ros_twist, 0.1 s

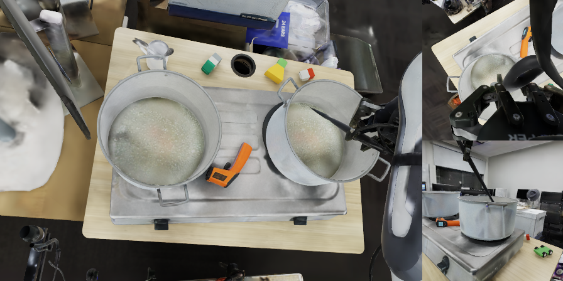R 448 -235 458, -10 6 -99, 54 84 0, 34. Camera 306 200 983, 24 -24 -94, -5 -97 23

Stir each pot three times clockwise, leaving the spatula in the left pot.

twist: {linear: {x: 0.000, y: 0.000, z: 0.000}, angular: {x: 0.00, y: 0.00, z: 0.00}}
gripper: {position: 0.000}
